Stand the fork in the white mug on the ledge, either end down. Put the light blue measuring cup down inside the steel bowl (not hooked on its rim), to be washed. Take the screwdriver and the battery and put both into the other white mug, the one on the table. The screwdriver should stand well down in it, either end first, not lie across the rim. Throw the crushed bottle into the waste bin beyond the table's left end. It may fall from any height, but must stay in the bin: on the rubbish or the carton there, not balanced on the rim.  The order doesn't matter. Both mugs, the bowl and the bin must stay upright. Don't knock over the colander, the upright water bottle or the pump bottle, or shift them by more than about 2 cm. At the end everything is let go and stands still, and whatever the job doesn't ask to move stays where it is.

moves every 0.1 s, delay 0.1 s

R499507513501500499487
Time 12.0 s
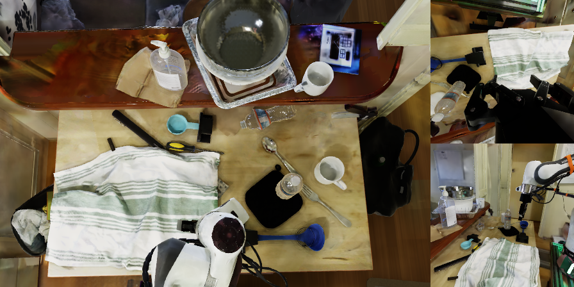C575 R485806267481598509402481509089e477713146

R498513527502500498487
R497519539503500497490
R496524546503501496486
R495525550503501496487
R495524551503502497490
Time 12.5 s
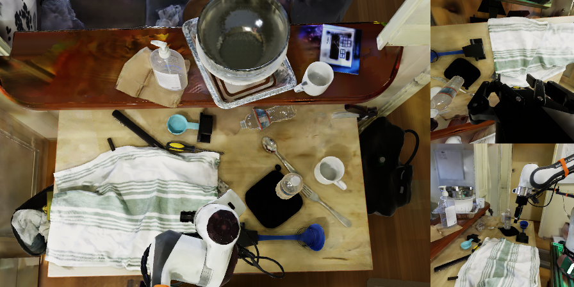C575 R485811275485598513402484508068e478709154

R494523552503502497493
R495523553503502497494
R494522553503503497494
R494523553503503497487
R494523553503503497486
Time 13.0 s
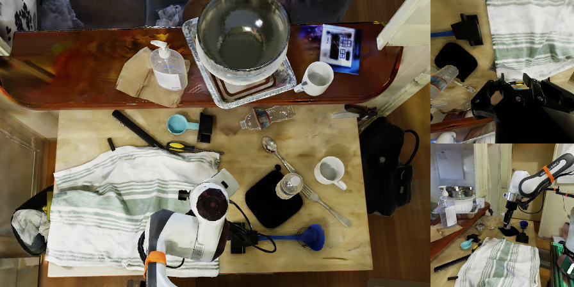C575 R484820292490598517401489507055e478705174

R495523552503503497490
R496523553504503497492
R496523553504502497494
R497523552504502496494
R497524552504502496500
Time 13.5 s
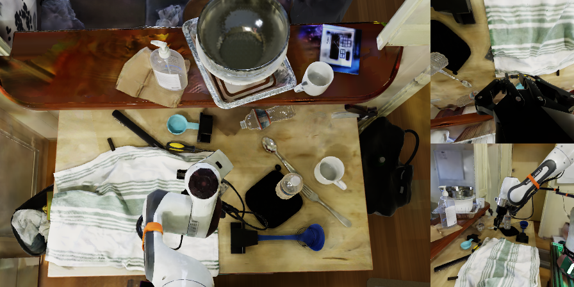C575 R482828309494597522401492509036e478705193

R497524553504502495500
R497524553504502495500
R497522551504502496500
R497520546504502497500
R498516540503502497500
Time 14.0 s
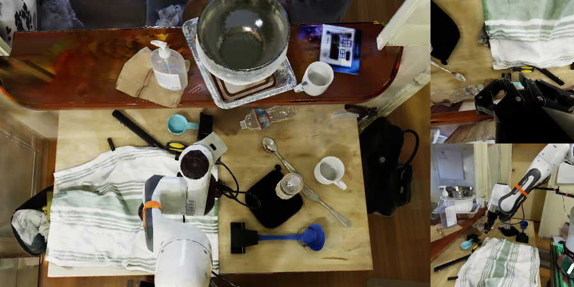C575 R481836325499597526401496510036e478709211

R499513534503502497500
R500509528503502497500
R501506523503502498500
R502505519502502498500
R503503517502501498500
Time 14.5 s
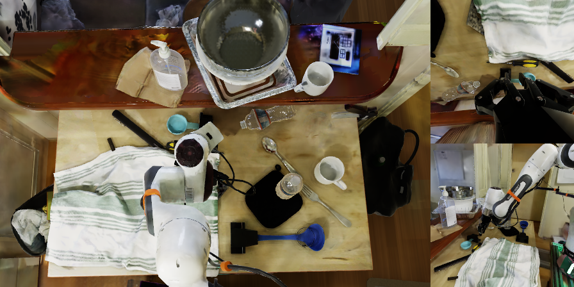C575 R479841334501596528401498511036e478714221

R503503516502501498500
R502503515502501498500
R502503514502502498500
R502502512502502498500
R502501510502501498500
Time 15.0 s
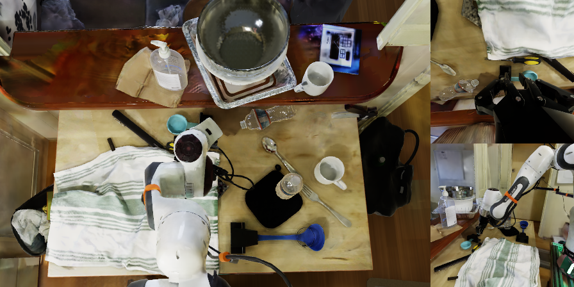C575 R479843338502596529401498511036e478716224

R503499507
R503498505
R503498504
R503497504
R502498503
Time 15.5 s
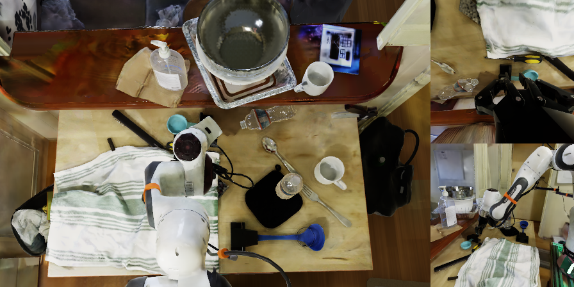C575 R480844340503595530401499511036e477717225

R501499502
hold
hold
hold
R500514505
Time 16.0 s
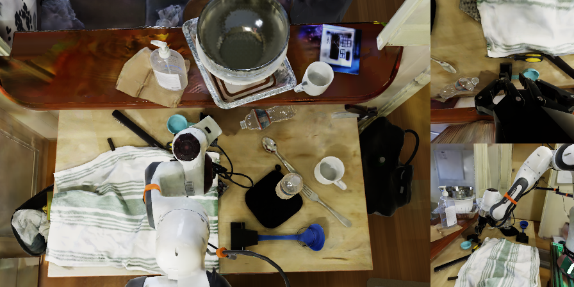C575 R480843340504595530401500512036e477717226

R500528510
R500535512
R501538513
R501534513
R501529513
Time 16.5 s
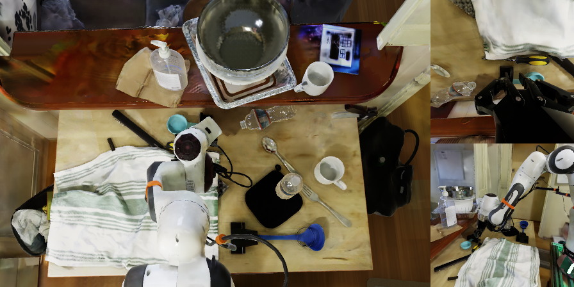C575 R480852342503595530401500512036e477721232

R501520510
R501513508
R501506505
R500502503
hold
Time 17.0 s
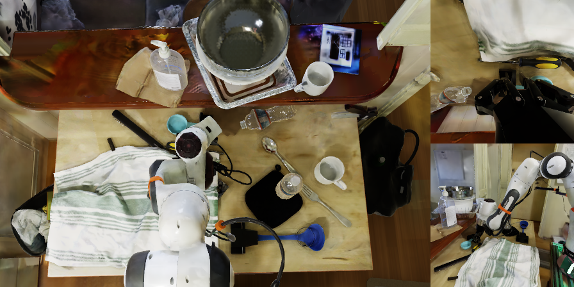C575 R480859345504595530401500511036e477726238

hold
R500499500500501500464
R500499500500501500465
R500499500500500500468
R499500498500500500477
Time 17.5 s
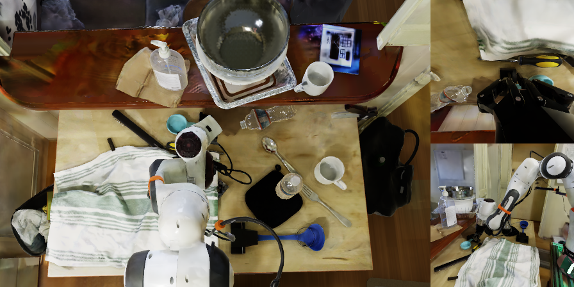C575 R480859346504595531401500512019e477726238

R500501497499500500486
R500503496499500500487
R500503496499500500488
R500503496499500500488
R500503496
R500503496
R500503496
R500503496
R500489491
R500476487
R500462470
R500449454
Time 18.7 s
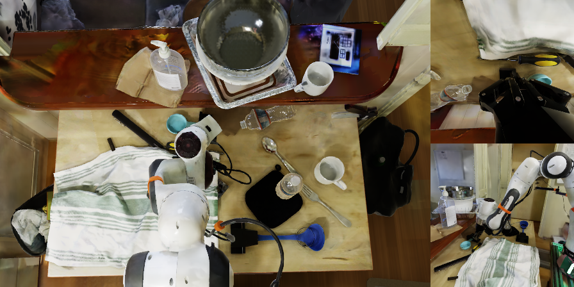C575 R480858346504595531401500512012e477725236

R501448451499500500489
R501449455500500500490
R501460469501500500490
R500470482
R500479492
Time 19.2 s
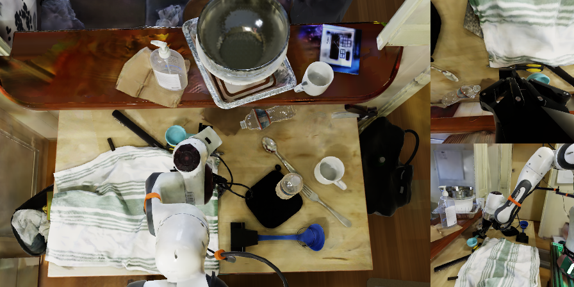C575 R480847332504596529401500512010e477715223

R500484498
R501485501
R501485503
R501485503
R500489501
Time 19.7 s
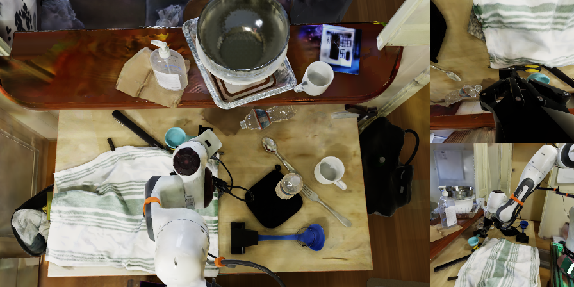C575 R480844331504595530401500512010e477714220

R500493500
R500498499
hold
R500503500
R500503500
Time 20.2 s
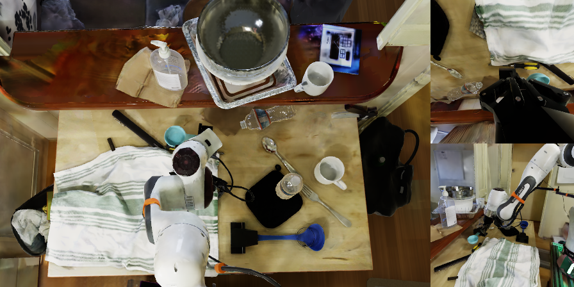C575 R480842331504595530401500512010e477712218

R500502501
R500501502
R500501502
R500501502
R500501502
R500501502
R503480496
R506459489501499499490
R509438484501499498490
R511424479501499497490
R513419477501499497490
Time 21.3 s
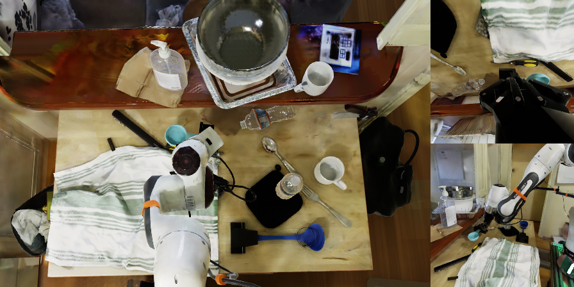C575 R482833330505595531401501512010e478710212

R514420477501499497490
R515423481501499497490
R516425486501498497490
R519427494501498497490
R521427501501497496490
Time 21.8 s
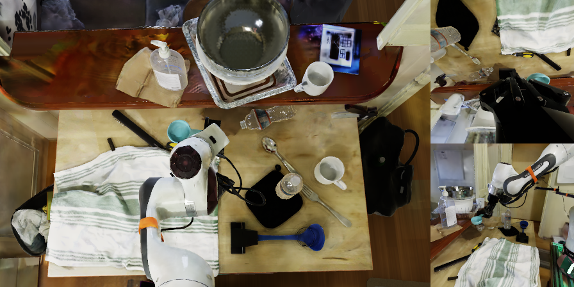C575 R487804325509594532401504513010e479705192

R523429509500497496490
R524430515500496496490
R525433523500496496490
R526435529500496496490
R526439536500496496490
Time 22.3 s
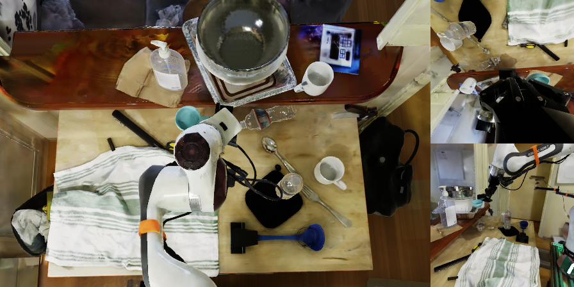C575 R495777327512593534401508514010e480704186

R527443543499496496490
R528449551499496496490
R529454558499496497490
R526465560499495497490
R523475560499495498490
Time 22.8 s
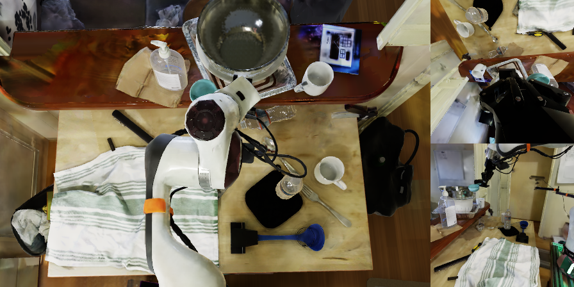C575 R507755339518592536402514514010e481706196

R519482558499495499490
R517490558499495499490
R516495558499495499490
R516499558500495499490
R515507559500495500490
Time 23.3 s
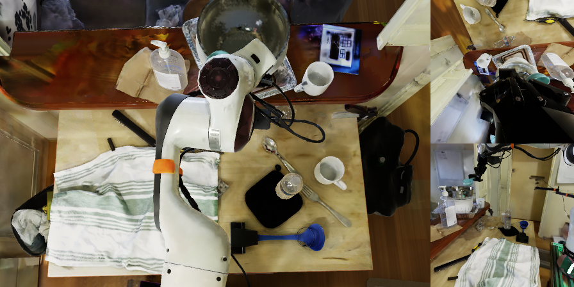C575 R516749355522591536403518514010e481711214

R515513559500494500490
R514518558500494500490
R512525555500494500490
R510531551500495500490
R508534548500495500490
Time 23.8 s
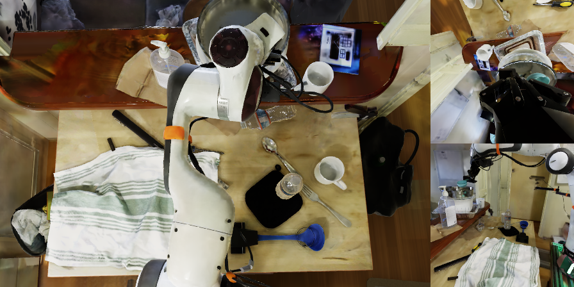C575 R523753371525590536403521514010e484721231

R504539541500494501490
R501543536499494502490
R498546531499494503490
R497546529500494503490
R496544526500494504490
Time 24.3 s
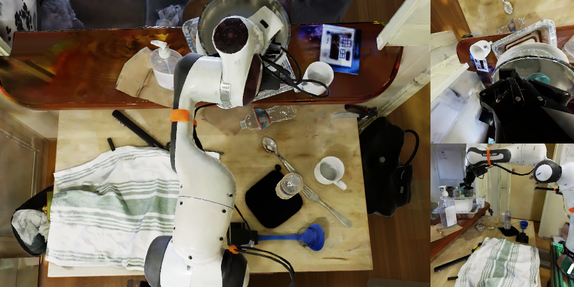C575 R525768381526590534404523513010e485731243

R496540522500494504490
R496533520501495504490
R496525517501495504490
R496520515502495504490
R496517514502495504490
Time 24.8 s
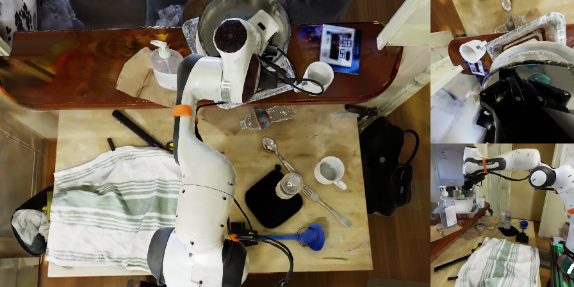C575 R525781386525591532403523511010e486737247

R496516513502495504490
R495516512501495504490
R495516512501495504490
R495516512501495504490
R495514512502495504490
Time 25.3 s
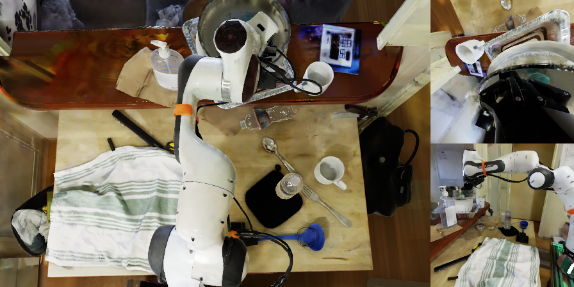C575 R525785387525592531403523511010e486738248

R495512512502495504490
R495511512502495504490
R495509511502495504490
R495507510502495504490
R495506510502495504490
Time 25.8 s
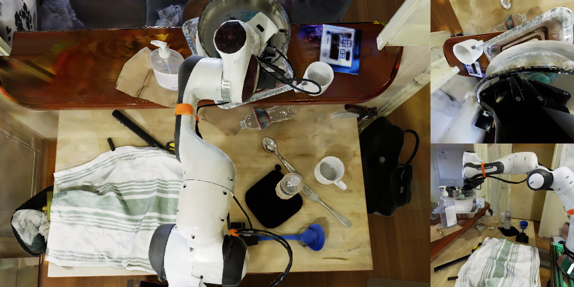C575 R525787388525592531403523510010e486740249

R495506510502495504490
R495506510502495504490
R497506508502496503490
R499504506501497502490
R499502503
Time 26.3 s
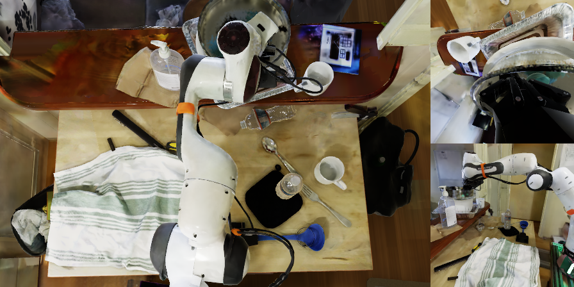C575 R524788389522592533402520508010e486741250

hold
hold
R499499499
hold
R500500498
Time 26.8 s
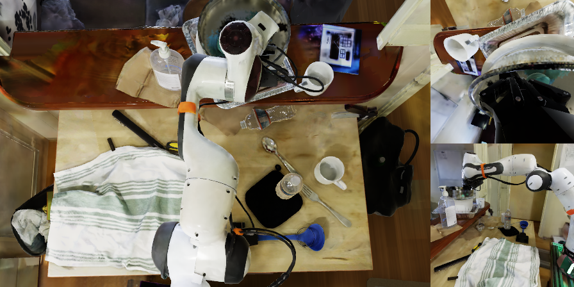C575 R524788390521592534402520506010e487741250

R500500498
R500501498
R500501498
R500500498
R500500498
R500501498499501500524
R500501498499501500524
R500500498499501500524
R500500498500501500515
R500500499500501500506
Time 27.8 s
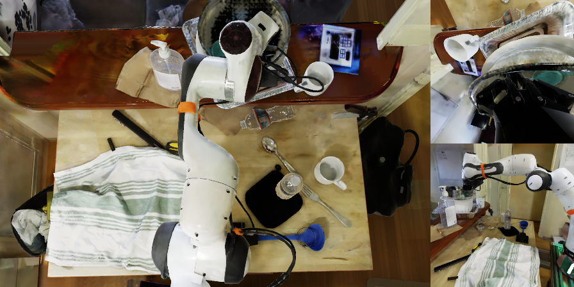C575 R524788390520592534402519506031e487741250

hold
hold
hold
hold
hold
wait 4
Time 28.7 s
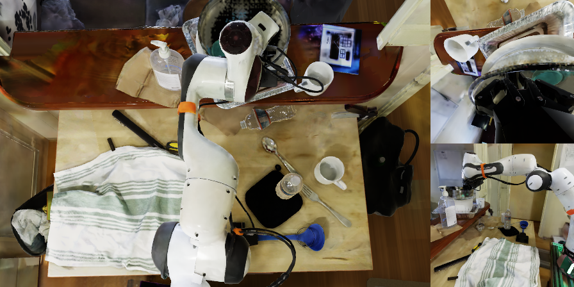C575 R524788390521592534402519507035e487741250

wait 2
R498486494
R495473489
R498452484501500499500
R501436480502500499500
R505429474503502500500
R507429470503504500500
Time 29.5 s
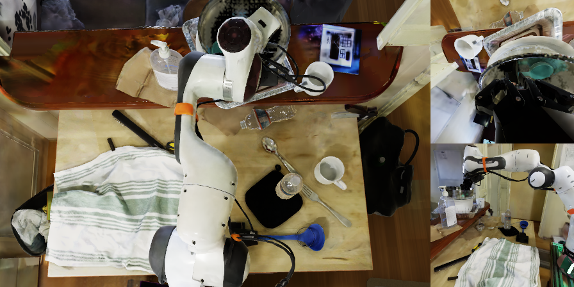C575 R523776387521591535402520508035e486737247

R506446464503507503506
R503464459502510506506
R501484452501514510500
R498497447500516512500
R496507445501517514506
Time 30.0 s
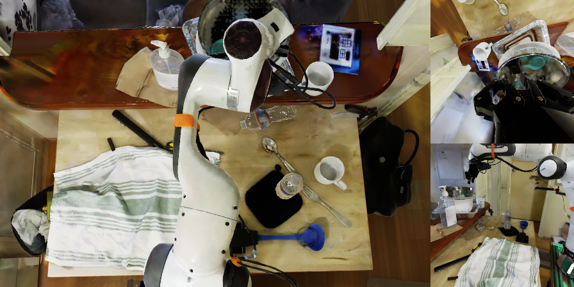C575 R527757375521591536403514521041e486725236

R494512445503517515506
R493519448505518515510
R493524450506518515506
R493530455507518514505
R493534459508518513500
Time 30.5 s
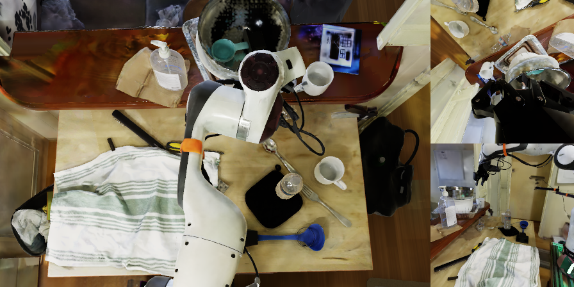C575 R528762357514593534411497545053e485714220

R493538465509517512506
R493540469510516511506
R494541475510515510510
R495542479510514508506
R496541483510513507500
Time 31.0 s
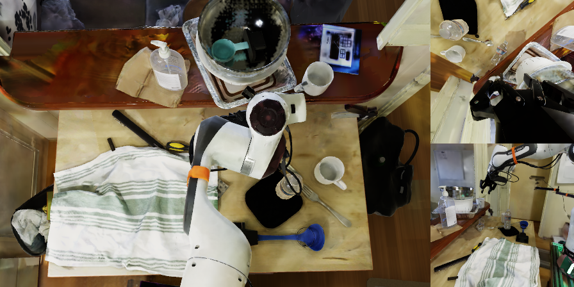C575 R528778345509592539425481563063e484708207

R497540487510513506506
R497540490510512506506
R498539492510512506500
R499539494511512505500
R499538496511512504500
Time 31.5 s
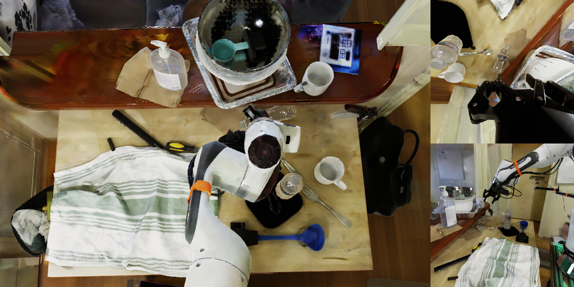C575 R528797340508589546439468572071e484707204

R499539499510512504500
R498541503510512503500
R497542508510512503500
R496544511510512502500
R495545515510512501500
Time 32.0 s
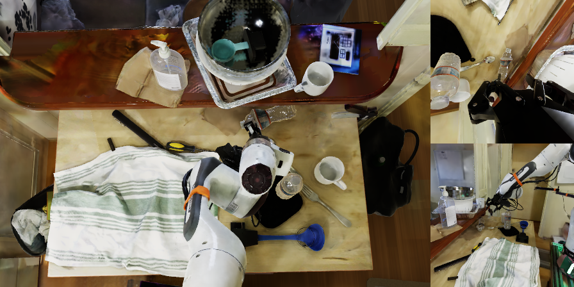C575 R527814336511584553454457578071e484709208

R495545517510511500500
R497544518509510499500
R501531517507506498500
R501526519506505498500
R501520521506504499500
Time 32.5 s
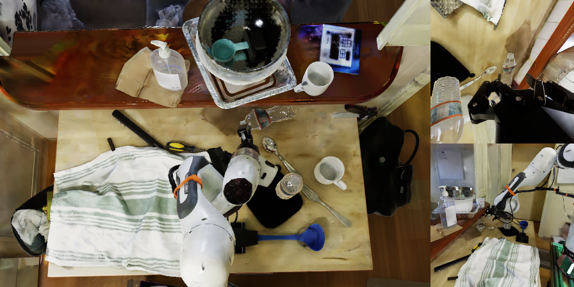C575 R523830337517579559467448579071e486714220

R499517523506504499500
R497516524506504500500
R497514523506505500500
R498511522506504501500
R499509521505504501500
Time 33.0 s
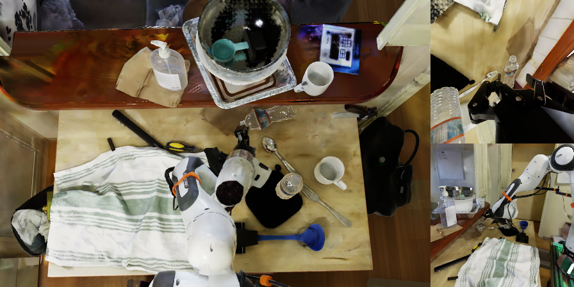C575 R522837340521577561470446578071e489718226

R500507520505503501500
R501503519504503500500
R500503519504502500500
R499503519504502500500
R498503518504502500500
